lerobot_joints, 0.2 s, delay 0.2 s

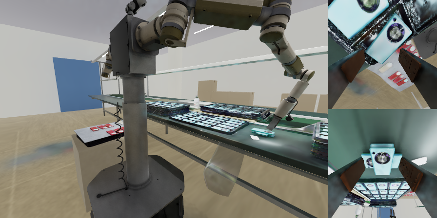R joints -18 42 -40 -67 -76 -104, 560 -613 52, 0 35 -94, -100 1 0, 67. L joints 16 9 -101 -90 76 14, 383 600 114, -5 -8 -100, -55 -83 9, 66. Camera -371 -762 283, 62 76 -18, 78 -63 0
{"right_j1.pos": -17.8, "right_j2.pos": 42.4, "right_j3.pos": -39.6, "right_j4.pos": -66.7, "right_j5.pos": -76.3, "right_j6.pos": -103.8, "right_grip.pos": 79, "left_j1.pos": 15.9, "left_j2.pos": 8.6, "left_j3.pos": -101.4, "left_j4.pos": -89.8, "left_j5.pos": 76.2, "left_j6.pos": 14.4, "left_grip.pos": 78}

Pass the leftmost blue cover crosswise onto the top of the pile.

{"right_j1.pos": -17.8, "right_j2.pos": 42.4, "right_j3.pos": -39.6, "right_j4.pos": -66.7, "right_j5.pos": -76.3, "right_j6.pos": -103.8, "right_grip.pos": 78, "left_j1.pos": 15.8, "left_j2.pos": 11.6, "left_j3.pos": -99.9, "left_j4.pos": -88.4, "left_j5.pos": 79.7, "left_j6.pos": 36.4, "left_grip.pos": 76}
